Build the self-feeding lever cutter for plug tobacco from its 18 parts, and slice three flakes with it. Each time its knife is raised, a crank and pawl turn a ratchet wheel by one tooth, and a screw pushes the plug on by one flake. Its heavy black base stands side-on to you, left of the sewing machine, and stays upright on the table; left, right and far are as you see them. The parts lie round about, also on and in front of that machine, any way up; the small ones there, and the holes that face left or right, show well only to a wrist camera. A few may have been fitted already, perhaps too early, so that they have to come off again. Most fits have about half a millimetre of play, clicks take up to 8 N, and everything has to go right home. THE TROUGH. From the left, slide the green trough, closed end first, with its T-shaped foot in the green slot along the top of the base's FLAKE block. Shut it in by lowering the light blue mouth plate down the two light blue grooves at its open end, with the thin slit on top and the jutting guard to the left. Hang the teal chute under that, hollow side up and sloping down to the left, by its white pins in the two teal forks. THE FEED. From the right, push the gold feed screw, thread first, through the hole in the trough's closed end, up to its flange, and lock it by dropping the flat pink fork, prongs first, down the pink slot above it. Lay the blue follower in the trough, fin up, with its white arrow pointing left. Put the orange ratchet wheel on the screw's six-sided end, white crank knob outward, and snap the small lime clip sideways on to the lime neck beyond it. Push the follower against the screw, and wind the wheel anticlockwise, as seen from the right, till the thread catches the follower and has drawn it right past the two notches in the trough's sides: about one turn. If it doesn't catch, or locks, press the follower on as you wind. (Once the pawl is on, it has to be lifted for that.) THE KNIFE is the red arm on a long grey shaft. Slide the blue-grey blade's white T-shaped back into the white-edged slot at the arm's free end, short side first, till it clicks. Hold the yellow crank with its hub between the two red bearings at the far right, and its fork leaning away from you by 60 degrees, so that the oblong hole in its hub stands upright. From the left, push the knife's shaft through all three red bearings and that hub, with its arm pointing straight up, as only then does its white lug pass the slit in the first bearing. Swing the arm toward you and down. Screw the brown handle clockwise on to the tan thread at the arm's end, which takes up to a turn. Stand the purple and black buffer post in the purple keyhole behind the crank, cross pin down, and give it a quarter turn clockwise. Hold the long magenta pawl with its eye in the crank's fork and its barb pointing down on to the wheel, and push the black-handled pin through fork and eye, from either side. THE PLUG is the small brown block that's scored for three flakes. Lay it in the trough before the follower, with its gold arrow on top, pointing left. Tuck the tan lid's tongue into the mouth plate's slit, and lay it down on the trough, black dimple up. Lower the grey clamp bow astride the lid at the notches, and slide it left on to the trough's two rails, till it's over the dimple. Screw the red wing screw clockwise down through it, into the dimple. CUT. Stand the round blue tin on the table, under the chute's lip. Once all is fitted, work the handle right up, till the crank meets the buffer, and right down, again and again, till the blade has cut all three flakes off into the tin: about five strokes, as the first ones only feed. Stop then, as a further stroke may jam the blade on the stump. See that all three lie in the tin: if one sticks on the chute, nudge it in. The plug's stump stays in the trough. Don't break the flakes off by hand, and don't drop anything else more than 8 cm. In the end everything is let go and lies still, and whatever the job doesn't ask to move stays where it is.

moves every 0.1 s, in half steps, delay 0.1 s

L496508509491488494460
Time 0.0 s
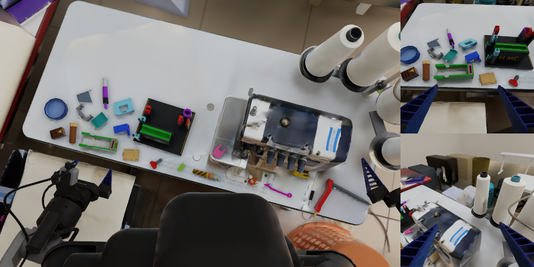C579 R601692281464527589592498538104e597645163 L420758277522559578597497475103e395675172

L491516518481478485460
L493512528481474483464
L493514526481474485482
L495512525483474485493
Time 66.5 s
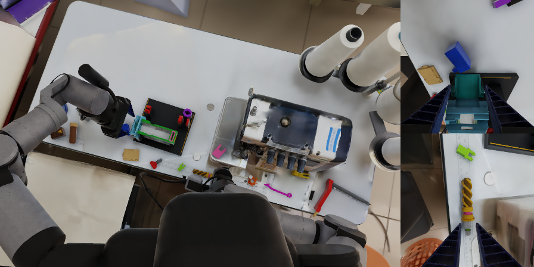C579 R510786269483593533526472592026e579716225 L441776310519598495530499596059e400671266

R498506500
R498506500
R496506501
R496506503
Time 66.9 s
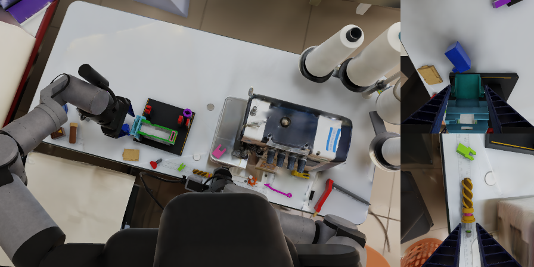C579 R510787269483593532526473593026e579716225 L441776310519598495530499596059e400671266

R498506502
hold
R498500500500500500473
R498500500500500500473
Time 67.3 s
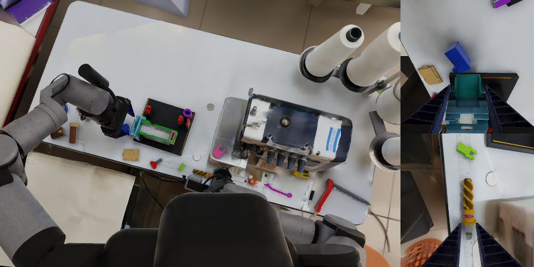C579 R510788270483593532526473593013e578716225 L441776310519598495530499596059e400671266

R500500500500500500487
R500500500500500500489
R500500500500500500489
R500500500500500500489
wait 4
R498494500 L488500502
R496488503 L477500506
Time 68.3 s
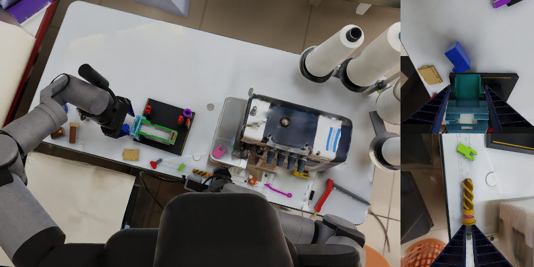C579 R510787270483593532526473593012e578716225 L441776311519598495530499595059e399671266

R493484503 L469502508
R493484503 L469504506
R493484503498500500490 L469502506
R493484503 L469502506
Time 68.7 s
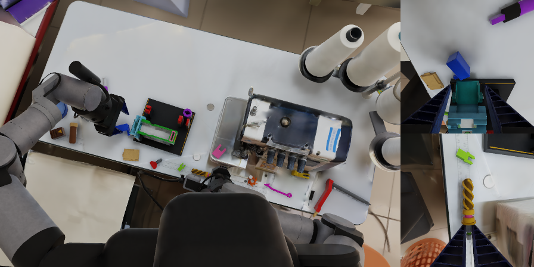C579 R509785270484594531526473593012e577716226 L435776312519598495530499595059e399671266

R493486505 L474502505
R487486506498498498490 L484502501
R479484510496498499490 L494502499
R476482513496498499490
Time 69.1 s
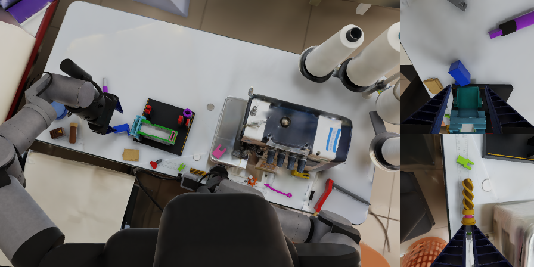C579 R506781271484594530525475594012e574717228 L431776313519598495530499595059e398672265

R478484512496498499490
R478484512496498499490
R480484512496500499490
R481486510496500499490
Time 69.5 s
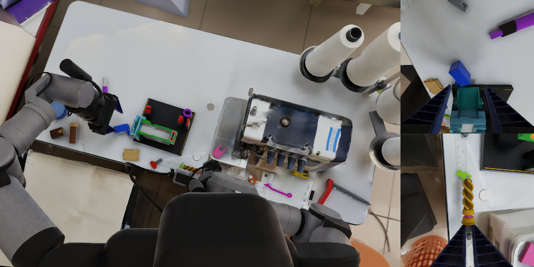C579 R501778273484595526524478595012e569717233 L431776313519598495530499596059e398672265

R485490517494498499490e487492539
R488492523494498499490e490488547
R492490532496498499490
R489490527494498499490
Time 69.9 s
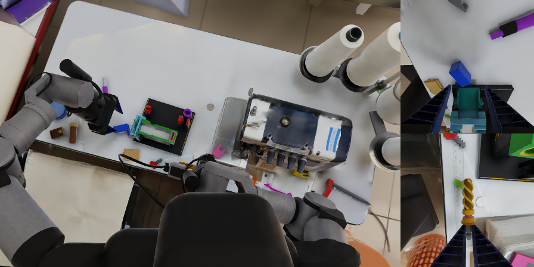C579 R498777276484596521522483596012e565716240 L431776313519598495530499596059e398672265

R487490527494500499490
R487490527492500499490e489478551
R490492522494498499490e496474554
R501492528498498500490
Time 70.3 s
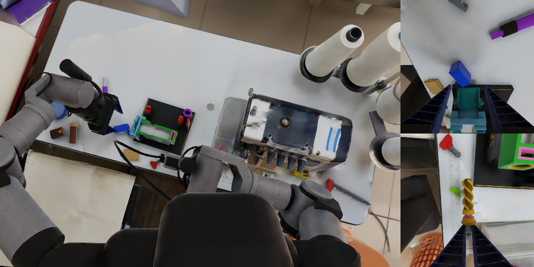C579 R496774281484597516521488597012e563713247 L431776313519598495530499596059e398672265

R504496522494502503490
R507496525494504503490
R506496523e514476534
R508496519496502503490e517474537
